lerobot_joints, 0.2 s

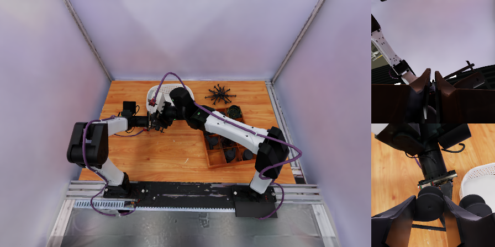R joints 54 102 87 -9 -21 -15, 273 150 246, 21 90 -39, 98 -19 9, 40. L joints -2 97 46 -2 74 -108, 308 120 172, 13 -97 -22, 94 5 32, 3. Camera -110 -2 853, 51 3 -86, 2 -100 -2
{"right_j1.pos": 53.5, "right_j2.pos": 102.3, "right_j3.pos": 86.7, "right_j4.pos": -9.0, "right_j5.pos": -21.3, "right_j6.pos": -15.4, "right_grip.pos": 45, "left_j1.pos": -2.2, "left_j2.pos": 97.0, "left_j3.pos": 45.9, "left_j4.pos": -1.9, "left_j5.pos": 73.7, "left_j6.pos": -108.1, "left_grip.pos": 4}

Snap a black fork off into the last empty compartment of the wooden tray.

{"right_j1.pos": 57.2, "right_j2.pos": 103.2, "right_j3.pos": 94.2, "right_j4.pos": -10.3, "right_j5.pos": -22.0, "right_j6.pos": -12.9, "right_grip.pos": 0, "left_j1.pos": -2.3, "left_j2.pos": 97.2, "left_j3.pos": 45.5, "left_j4.pos": -0.9, "left_j5.pos": 69.5, "left_j6.pos": -108.8, "left_grip.pos": 0}
